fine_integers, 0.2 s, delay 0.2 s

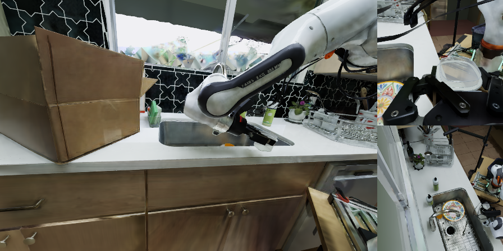R 45 397 328, 49 -82 -29, -86 -51 -1, 73. Camera -515 418 510, 81 49 -33, 54 -83 10
4455,39709,32759,18575,-10674,13879,7348

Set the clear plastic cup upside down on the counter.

4554,39588,33879,18413,-10426,13939,7294
